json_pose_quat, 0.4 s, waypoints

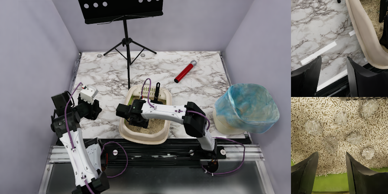R 148 76 73, 31 -9 -95, -23 -97 1, 52. L 179 288 235, 72 -39 -57, -47 -88 0, 47. Camera -161 42 950, 48 0 -88, 0 -100 0
{"right": {"position": [0.148, 0.076, 0.073], "rotation": [0.025, 0.980, -0.115, 0.160], "gripper": 0.052}, "left": {"position": [0.179, 0.288, 0.235], "rotation": [0.113, 0.861, -0.213, 0.448], "gripper": 0.047}}

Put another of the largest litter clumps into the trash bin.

{"right": {"position": [0.146, 0.079, 0.065], "rotation": [0.028, 0.978, -0.122, 0.166]}}
